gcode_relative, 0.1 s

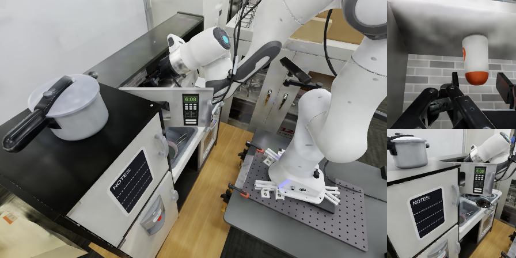R 626 65 258, 79 16 -59, -19 98 0, 52. Camera 181 531 691, 30 -59 -75, -89 -46 0

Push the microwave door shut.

G91 G1 X-9.3 Y-1.9 Z1.2 A0.0 B0.0 C0.0 S52.3
